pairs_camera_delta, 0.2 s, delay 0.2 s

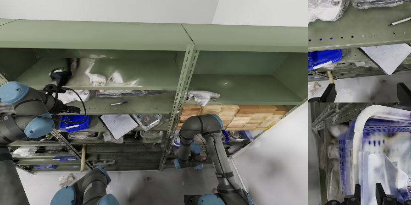R 325 429 1289, -5 20 98, -2 -98 20, 24. L -462 52 699, 0 26 97, 100 5 -1, 88. Camera 1361, 3 -70 -72

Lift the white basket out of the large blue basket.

R: position x=+0 y=+2 z=+9 rotation rx=+0.4 ry=-0.1 rz=+0.2 grip=-1
